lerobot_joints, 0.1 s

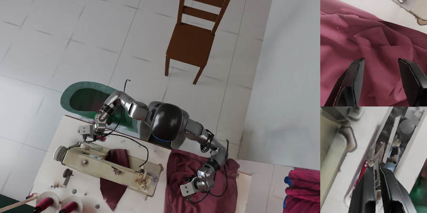R joints 13 -47 -30 -11 112 33 -67, 168 -389 33, 31 -40 -86, -90 -42 -12, 6. L joints -34 71 -3 -23 -12 71 -72, 269 193 113, 29 -43 -86, -82 -57 1, 40. Camera 146 16 1201, -22 -7 -97, -30 95 0
{"right_j1.pos": 13.0, "right_j2.pos": -46.9, "right_j3.pos": -30.3, "right_j4.pos": -11.5, "right_j5.pos": 112.4, "right_j6.pos": 32.9, "right_j7.pos": -67.1, "right_grip.pos": 7, "left_j1.pos": -33.8, "left_j2.pos": 70.8, "left_j3.pos": -2.7, "left_j4.pos": -22.9, "left_j5.pos": -11.7, "left_j6.pos": 70.5, "left_j7.pos": -72.5, "left_grip.pos": 49}

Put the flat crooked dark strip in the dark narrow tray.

{"right_j1.pos": 3.5, "right_j2.pos": -50.5, "right_j3.pos": -30.9, "right_j4.pos": 10.0, "right_j5.pos": 106.7, "right_j6.pos": 34.5, "right_j7.pos": -59.5, "right_grip.pos": 0, "left_j1.pos": -33.8, "left_j2.pos": 70.8, "left_j3.pos": -2.7, "left_j4.pos": -22.9, "left_j5.pos": -11.7, "left_j6.pos": 70.5, "left_j7.pos": -72.5, "left_grip.pos": 49}
